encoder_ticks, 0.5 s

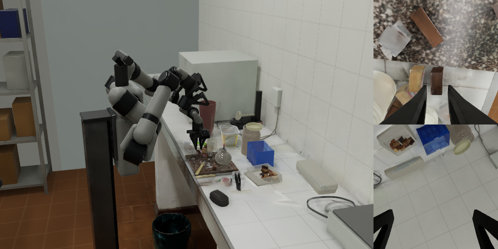R joints 43 74 126 -137 31 -39 -90, 277 -251 383, 78 4 -63, 29 86 41, 89. L joints -54 32 -71 -121 -3 73 -57, 360 2 36, -1 -11 -99, -100 3 1, 24. Camera -368 -1632 814, 35 87 -34, 93 -38 0
2532,2890,3480,491,2406,1606,1018,89,1439,2414,1237,673,2017,2880,1397,24

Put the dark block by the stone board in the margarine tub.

2532,2890,3480,491,2406,1606,1018,89,1460,2403,1227,698,2003,2860,1409,19
